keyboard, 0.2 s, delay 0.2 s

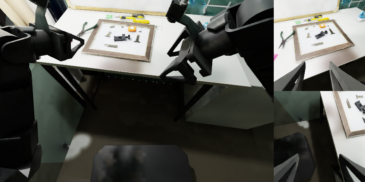R 80 234 211, -59 78 21, 35 1 94, 80. L -190 247 322, 40 50 77, 88 1 -47, 45. Base. Camera 393, 0 87 49, 100 0 0

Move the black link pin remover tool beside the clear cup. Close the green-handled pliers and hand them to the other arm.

R> x1 B 10 -3 0.2
